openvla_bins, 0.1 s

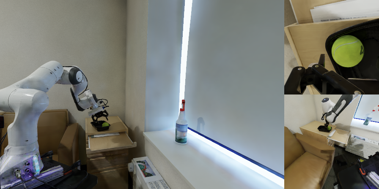R -366 264 1537, 36 87 33, -92 40 -4, 88. Camera 520, 1 -99 -12

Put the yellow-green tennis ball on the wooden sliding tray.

130 132 130 128 128 128 255
